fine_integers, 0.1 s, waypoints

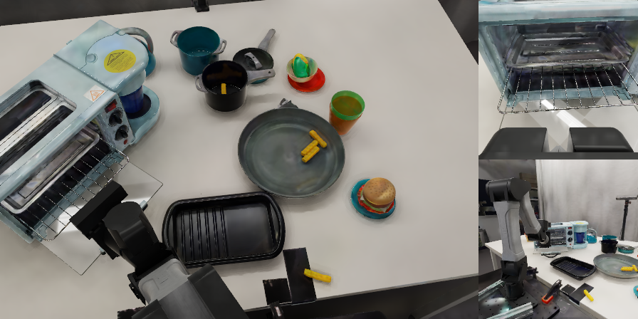R 333 225 79, 66 65 -38, 69 -72 -1, 0. Camera 3 8 830, 51 -8 -86, -13 -99 1
33339,22466,7882,-21404,-8520,-14308,0

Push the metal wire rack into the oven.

33339,22466,8082,-21315,-8454,-14394,0
